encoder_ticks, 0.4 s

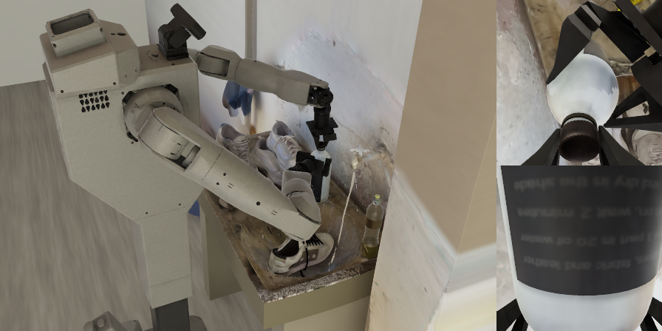R joints -52 -30 90 86 119 -12 25, 656 88 188, 80 58 -18, -59 81 0, 85. L joints 72 33 -83 -82 -12 37 80, 659 90 249, 6 1 -100, -98 19 -6, 31. Torso joints -95. Base. Head 0 52. Camera -288 -1409 1352, 33 76 -56, 92 -40 0
1461,1702,3073,3030,3403,1914,2333,85,2862,2427,1101,1118,1907,2471,2964,31,-95,0,0,2048,2048,2635

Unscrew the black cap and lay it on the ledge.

1461,1702,3074,3030,3405,1914,2333,73,2857,2427,1119,1112,1916,2609,2970,0,-95,0,0,2048,2048,2635
